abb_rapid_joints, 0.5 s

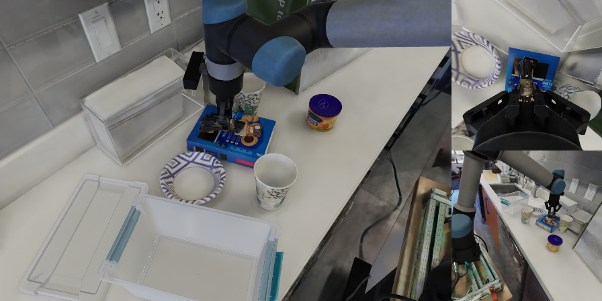R joints -181 -71 96 -118 -94 -39, 607 101 89, 4 -7 -100, 60 -80 8, 23. Camera 223 471 607, 46 -44 -77, -69 -72 0
MoveAbsJ [-181.5,-71.3,96.1,-117.6,-93.9,-38.6], vmax, fine, tool0;
g_MoveTo 23.3;

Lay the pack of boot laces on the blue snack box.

MoveAbsJ [-181.6,-70.4,97.2,-119.5,-93.9,-38.6], vmax, fine, tool0;
g_MoveTo 0.0;
